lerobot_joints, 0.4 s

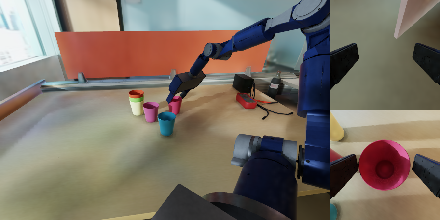R joints 76 48 65 83 -20 32 -19, 494 -668 92, 55 -14 -82, -26 -97 -1, 85. L joints -92 -102 79 -48 36 0 -20, 567 384 -516, 74 0 -67, 0 -100 -1, 86. Torso joints 226. Base. Head -53 28. Camera 89 -41 421, 53 -70 -47, -80 -60 0
{"right_j1.pos": 75.5, "right_j2.pos": 48.1, "right_j3.pos": 64.9, "right_j4.pos": 83.1, "right_j5.pos": -19.7, "right_j6.pos": 32.0, "right_j7.pos": -18.9, "right_grip.pos": 99, "left_j1.pos": -91.7, "left_j2.pos": -101.6, "left_j3.pos": 79.1, "left_j4.pos": -47.5, "left_j5.pos": 36.1, "left_j6.pos": 0.4, "left_j7.pos": -19.9, "left_grip.pos": 100, "t1.pos": 225.5, "forward.pos": 0.0, "left.pos": 0.0, "turn_left.pos": 0.0, "pan.pos": -52.6, "tilt.pos": 28.0}

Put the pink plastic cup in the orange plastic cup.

{"right_j1.pos": 75.0, "right_j2.pos": 47.9, "right_j3.pos": 65.1, "right_j4.pos": 83.0, "right_j5.pos": -19.6, "right_j6.pos": 31.5, "right_j7.pos": -18.9, "right_grip.pos": 100, "left_j1.pos": -91.7, "left_j2.pos": -101.6, "left_j3.pos": 79.1, "left_j4.pos": -47.5, "left_j5.pos": 36.1, "left_j6.pos": 0.4, "left_j7.pos": -19.9, "left_grip.pos": 100, "t1.pos": 225.5, "forward.pos": 0.0, "left.pos": 0.0, "turn_left.pos": 0.0, "pan.pos": -52.6, "tilt.pos": 28.0}
